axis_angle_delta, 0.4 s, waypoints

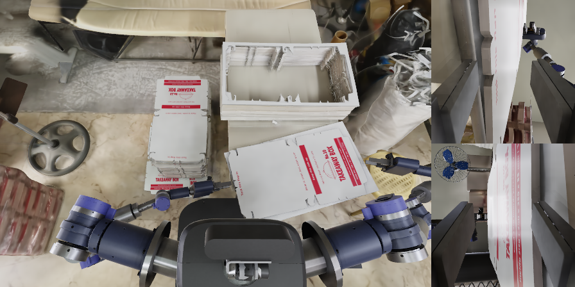R 358 -689 56, 26 95 -15, 3 -17 -99, 37. L 245 6 42, 20 -96 -17, 3 -17 99, 34. Camera -11 58 1212, 37 0 -93, 0 -100 -1

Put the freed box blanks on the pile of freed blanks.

right position: -0.6 2.3 -0.9; rotation: 0.57 -0.12 0.81 0.1; gripper: 3.6
left position: 0.1 -0.7 -1.5; rotation: -0.14 -0.05 0.99 0.3; gripper: 3.4
